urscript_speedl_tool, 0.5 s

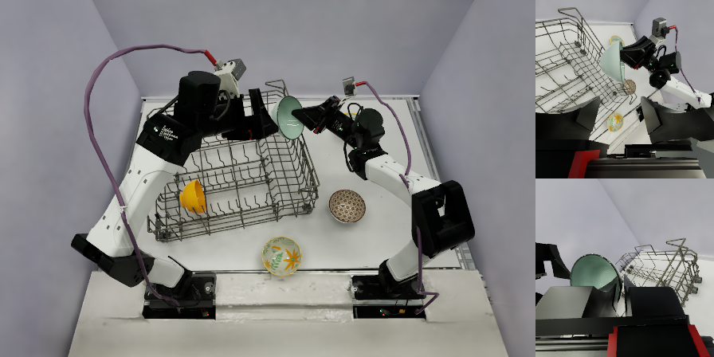R 81 640 580, -78 -20 59, 37 60 70, 7. L -21 559 463, 63 46 62, 76 -51 -39, 82. Camera 966, 0 87 50, 100 0 0

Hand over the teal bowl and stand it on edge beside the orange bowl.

speedl(in_tool([0.001, 0.002, 0.000, 0.00, 0.01, 0.00]), a=5) # right
rq_move(255) # right
speedl(in_tool([0.002, 0.003, 0.000, -0.01, 0.01, 0.00]), a=5) # left
rq_move(0) # left
